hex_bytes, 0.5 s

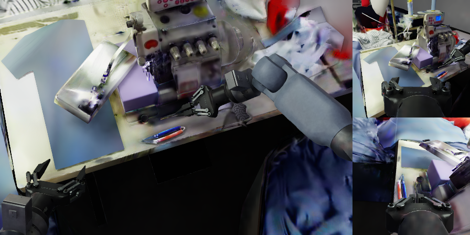R 7 1100 573, -78 62 -6, -24 -21 95, 7. L -244 919 352, 16 54 83, 98 0 -19, 81. Camera 1150, 0 89 46, 100 0 0

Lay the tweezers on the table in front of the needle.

7E57D296B8057FA7FBFFF800800800800800800340
